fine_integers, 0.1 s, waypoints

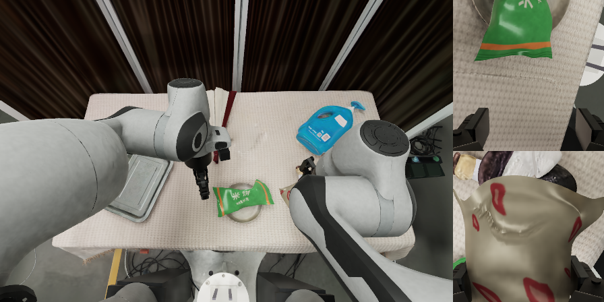R 328 -244 194, 0 0 -100, -87 -49 0, 63. L 342 61 144, -43 -6 -90, -87 -26 43, 66. Camera 161 -16 842, 39 1 -92, 4 -100 0
32789,-24376,19435,27134,-15777,-26,6304,34248,6146,14385,22311,-16809,-4496,6563

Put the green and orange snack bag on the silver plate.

34021,-15715,18448,27227,-15781,-26,4500,31615,14760,14255,22416,-16940,-4427,6606
